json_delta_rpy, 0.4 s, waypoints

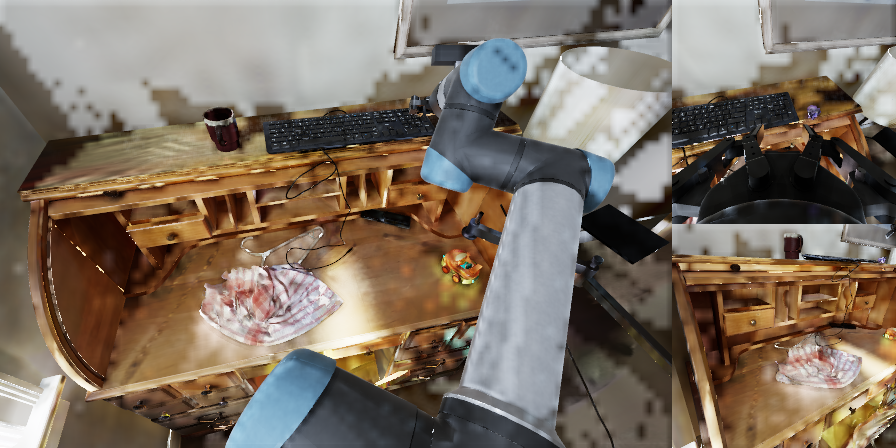R 753 -361 716, 76 -22 -61, -26 -96 2, 60. Camera 177 -14 1054, 66 -14 -74, -22 -98 -1

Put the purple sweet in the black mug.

{"arm": {"position": {"x": 41.9, "y": -112.5, "z": -44.5}, "rotation": {"roll": 2.0, "pitch": 3.6, "yaw": 0.1}}}
